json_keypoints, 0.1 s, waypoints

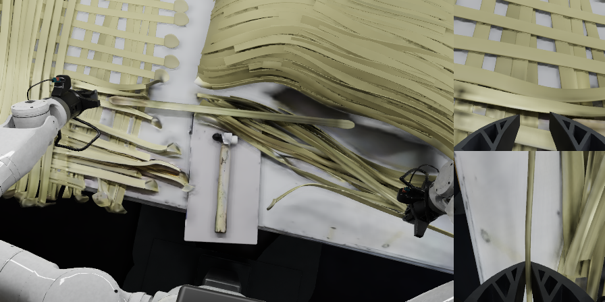R 318 -439 82, -23 8 -97, 96 -14 -24, 3. L 471 472 79, 60 -9 -80, 11 -98 19, 35. Camera 157 13 1246, 20 4 -98, 21 -98 0
{"right": {"points": [345.6, -448.6, 198.4, 306.6, -437.1, 84.9, 328.6, -440.2, 79.3]}, "left": {"points": [399.5, 482.3, 174.2, 474.5, 445.1, 83.9, 468.5, 498.6, 73.5]}}

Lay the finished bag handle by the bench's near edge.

{"right": {"points": [346.2, -448.7, 198.4, 308.0, -437.6, 84.8, 327.1, -440.4, 79.8]}, "left": {"points": [381.3, 527.4, 158.9, 458.0, 503.1, 65.6, 448.9, 557.4, 60.4]}}
